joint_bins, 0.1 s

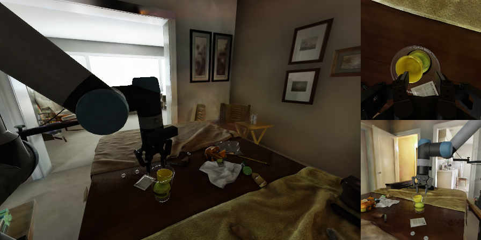R joints -199 -92 136 -137 -89 73, 407 8 142, 6 0 -100, -100 3 -6, 45. Camera 191 -365 435, 63 72 -28, 75 -66 0

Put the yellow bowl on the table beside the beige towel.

128 130 129 124 128 128 49
